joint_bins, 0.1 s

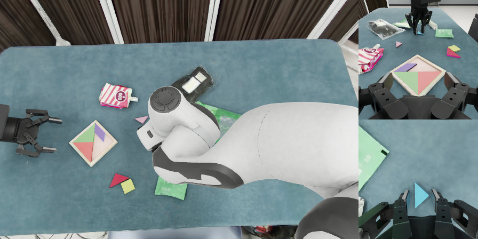R joints -6 38 36 -121 -40 146 -115, 479 40 21, 0 -1 -100, 78 62 -1, 36. L joints 79 44 -40 -117 -25 111 95, 449 396 88, 9 -89 -45, -99 -10 0, 85. Camera 241 -13 833, 37 4 -93, 10 -100 0

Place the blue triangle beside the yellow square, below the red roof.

128 128 128 128 128 128 128 109 128 128 128 128 128 128 128 255
